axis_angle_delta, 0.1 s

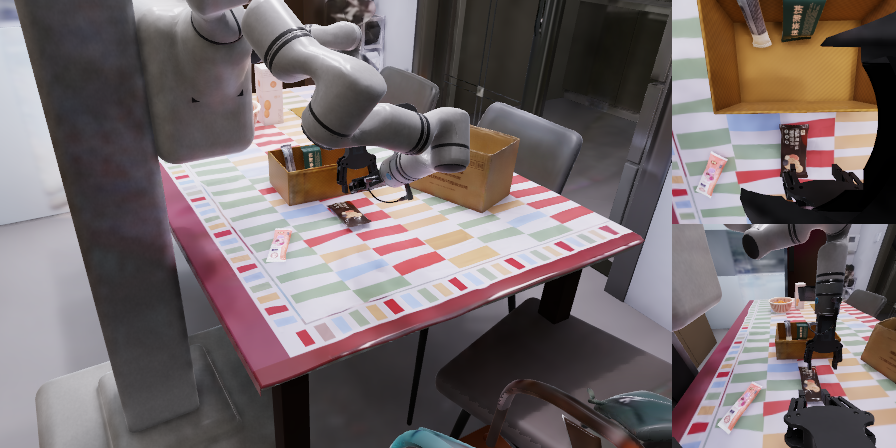R 266 -163 140, 5 82 -57, 100 -6 1, 30. L 333 -36 77, -2 -24 -97, 100 -9 0, 62. Camera -262 -1012 622, 42 76 -49, 88 -48 1

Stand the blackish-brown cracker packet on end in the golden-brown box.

right rotation: -0.92 0.37 -0.12 0.1; gripper: 3.0
left position: -0.1 -0.2 0.0; rotation: -0.56 0.00 0.83 0.3
